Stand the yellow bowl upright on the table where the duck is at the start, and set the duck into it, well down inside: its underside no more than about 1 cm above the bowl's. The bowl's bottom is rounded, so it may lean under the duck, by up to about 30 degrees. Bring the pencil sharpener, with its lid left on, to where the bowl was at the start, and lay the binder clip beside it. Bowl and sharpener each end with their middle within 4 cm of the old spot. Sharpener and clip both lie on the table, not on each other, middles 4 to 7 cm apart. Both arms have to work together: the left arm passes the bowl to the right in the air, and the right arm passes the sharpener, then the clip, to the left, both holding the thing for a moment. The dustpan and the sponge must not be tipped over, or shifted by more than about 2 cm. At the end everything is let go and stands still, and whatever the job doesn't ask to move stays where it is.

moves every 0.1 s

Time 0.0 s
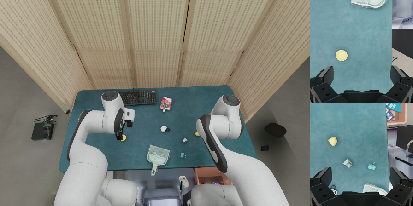C555 R577721354499600502493501400085e572637234 L453725356501600495498495400085e447636242

R501508504500495500479 L496507503500500497485
R502515508500491500479 L492514505500499495485
R503528514500483500481 L486526510500499490485
R504540519499477500500 L481538513500499486500
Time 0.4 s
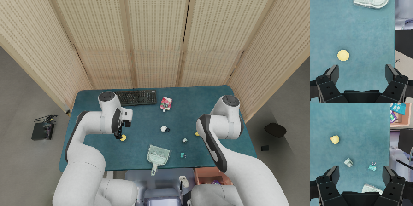C555 R577723355499600503502503400064e572637236 L450727358506600497499497400070e446636243

R504537516498481500500 L485536510499499487500
R505541517497480499500 L484540511499499486500
R505543519498477499500 L485541513499499485500
R504534516499481499500 L489532511499500489500
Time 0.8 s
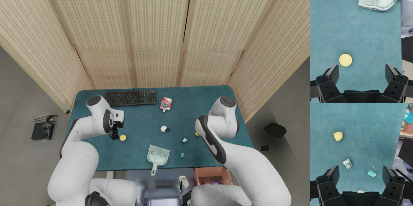C555 R578732360498600503521503402064e575633244 L445737361520598498500498400070e444633250

R504538516498480499500 L486536512499499488500
R505540517498477498500 L485539513499499486500
R505533514499481499500 L489532512499500489500
R505538516499480499500 L486536513499500488500
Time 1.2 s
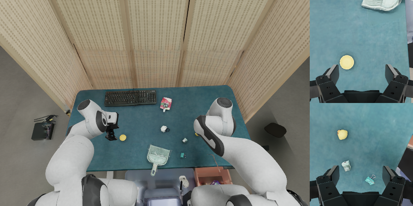C555 R579741364498600502539503408064e576631253 L440746363531595499502499400070e441631259

R506541518499477499500 L485538516499499487500
R505534515499481498500 L489530516500500489500
R505538516498480498500 L484534517499500489500
R505541518498477498500 L482538519499500488500
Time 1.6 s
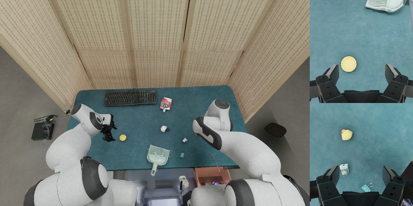C555 R579749368498600502556503417064e577629263 L436753365544590501503500400070e439630271

R505533517498481498500 L486531517499500490500
R506536519498480498500 L483537517498500490500
R507539522498478498500 L482540517498500488500
R506532519499482499500 L487532514498501490500
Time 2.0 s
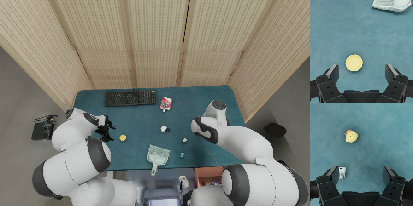C555 R580758372499600501571502430064e577629273 L432762369554584504505501400070e439630287

R506537521499480499500 L486538514498501489500
R506538522499479499500 L489540515498501488500
R504533519499482499500 L492534513499501490500
R503533518498483500500 L495535510499501490500
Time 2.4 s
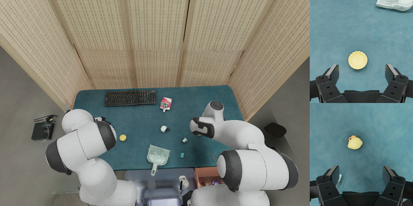C555 R581766376500600501583501445064e576630284 L430771372563578504505501400070e440634304

R502531518498484500500 L500532509499500491500
R502529517499485500500 L505528508499500490500
R503526516500487500500 L506525507500500491500
R502522513500491500500 L506520506500500493500
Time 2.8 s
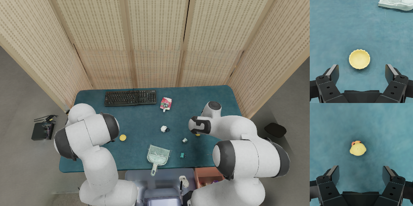C555 R582772379500600501590500457064e575632292 L430778373569573504506500400070e440639315

R502520511499492500500 L506516505500500494500
R501517510499493500500 L507513504500500495500
R501517510500493501500 L508511504501500495500
R500517510500494501500 L508511504501500495500
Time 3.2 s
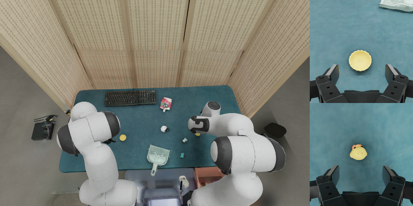C555 R582775381500600500593500463064e574633296 L432780374571570504506499400070e440641319

R500518509500494500500 L508511503501500495500
R500517509500494500500 L507511503501500495500
R500515508500496500500 L505509503501501496500
R500512506500497500500 L503508503
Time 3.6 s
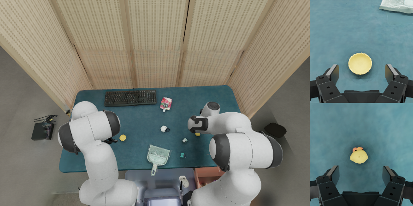C555 R582777382501600500594500466064e574634299 L434782374573568504506500400070e439643321

R499510505 L501507503
R499509505 L501506503
R499508505 L501505503
R499508505 L501505503
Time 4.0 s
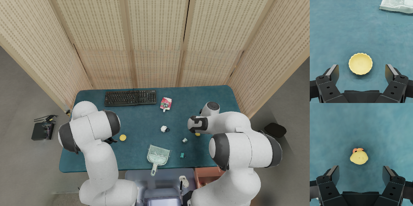C555 R582777383501600500594500467064e574634300 L434782374573568504506500400070e439643322

R499508504 L501505502
R499507503 L500505502
R500504502 L500503501
hold
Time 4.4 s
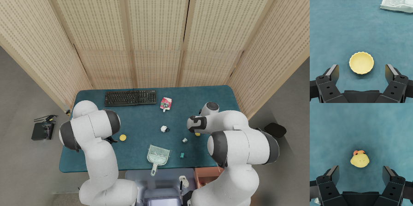C555 R582780383501600500595500468064e574635302 L434784375574567504505500400070e439644324

hold
R500497499 L500498500
R500497499 L500498500
R500498498 L501498500
R500498498 L501498500
R500498498 L501498499
R500498498 L501498499
R500498498 L501498499
R500498498 L501498499
R500503498500501501500 L504501500
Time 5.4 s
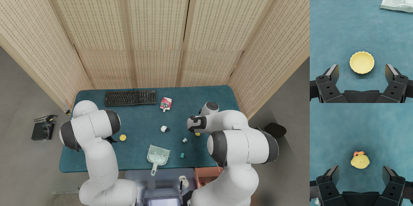C555 R582780384500600500595500468064e573635303 L434784375574567504505500400070e439645324

R500508499500502501500 L508505500
R500515499500503500500 L513510499
R501521499500504500500 L515514498
R501523499499504499500 L512515497
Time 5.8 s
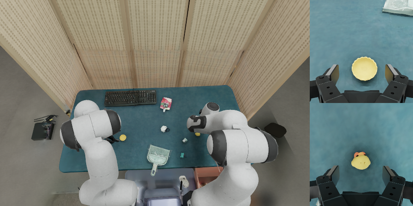C555 R582781384499600501594501465064e573636304 L438784376576565505506501400070e439645324

R500524499499503499500 L509518496
R500523500499503499500 L507518496499500503500
R499519502499503499500 L505517496499500503500
R499518502 L505517496499500503500
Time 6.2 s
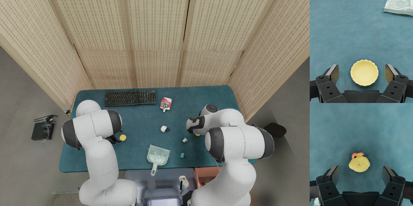C555 R582786383500600500593500464064e573637307 L440786376576565505506501400070e440646326

R500517503 L505516496499500503500
R500515504 L505515496499501503500
R500515504 L504515496499501503500
R500514505 L503514496499501503500
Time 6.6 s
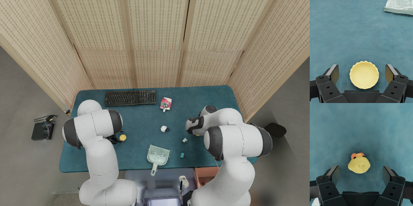C555 R582788383500600500593500464064e572638309 L442788376576565505507500400070e440646326

R500513505 L502514496499501503500
R500512505 L502513496499501503500
R501510505 L501512497500501503500
R501509505 L500511497500501503500
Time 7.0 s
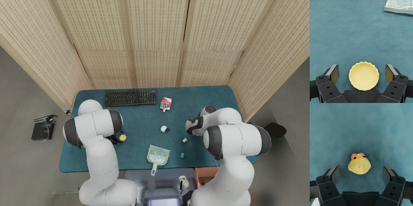C555 R582789383500600500593500464064e572639310 L442788376576565505506500400070e440647327

R501509505 L500511497499501503500
R501508505 L500510497499500503500
R501508505 L500510497499500503500
R501506504 L500509497
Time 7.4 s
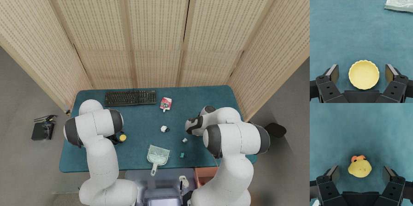C555 R582790384500600500593500463064e572640312 L442790376575566505507500400070e441647328

R500504502 L500507497
L500503498
hold
R500497499
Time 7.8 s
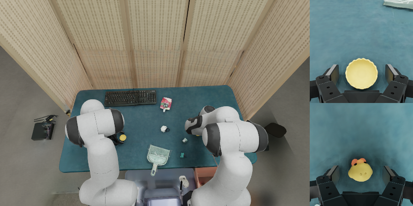C555 R582792384500600499593499462064e572641313 L443792375574567504506499400070e441648328

R500497499 L499498501
R500497499 L499498501
R500497499 L499498500
R500497499 L499498500
R500497499 L499498500
R500497499 L499498500
R500497499 L499498500
R500497499 L500498500
R500497499 L500498500
R500497499 L500498500
R500498498 L500498500
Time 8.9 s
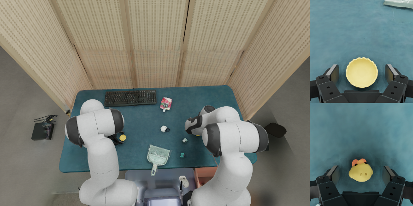C555 R582791385500600500593500462064e572641313 L442792375574567504506500400070e441648328

R500498498 L501498500
R500499497 L501498500
R500500497 L501498500
R500500496 L501498500
R500500496
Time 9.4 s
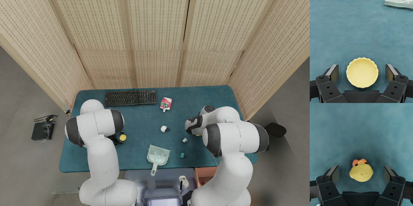C555 R582791385500600500593500462064e572640313 L442791375574567505506500400070e441648328

R500500497
R500500498
hold
hold
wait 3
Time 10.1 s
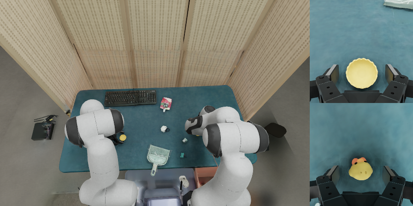C555 R582791384500600500593500462064e572640312 L442791375574567505506500400070e441648328

R501500499500500500460 L500500500500500500460
R501500499500500500460 L500500500500500500460
R501500500500500500460 L500500500500500500460
R501500500500500500460 L500500500500500500460
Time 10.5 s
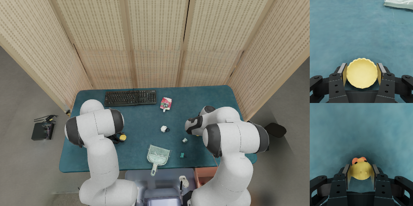C555 R582791384500600500593500462030e572640312 L442791375574567505506500400044e441648328

R500500500500500500470 L500500500500500500460
R500501500500500500471 L500500500500500500460
R500501500500500500471 L500500500500500500460
R500501500500500500471
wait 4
R500494501500498500490 L503489500
R499488501500497500490 L507477500
